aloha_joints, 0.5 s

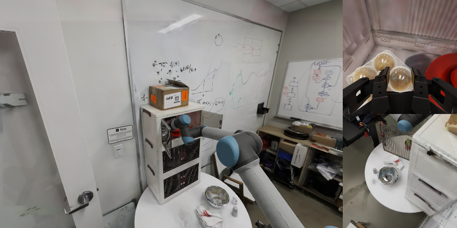R joints -182 -36 51 -160 -78 -12, 982 144 622, 81 18 -56, 24 -97 5, 36. Camera 33 616 1107, 83 -47 -31, -50 -87 -1
[-3.185, -0.636, 0.897, -2.795, -1.359, -0.204, 0.43]

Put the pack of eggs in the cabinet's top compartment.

[-3.185, -0.636, 0.896, -2.794, -1.360, -0.204, 0.62]
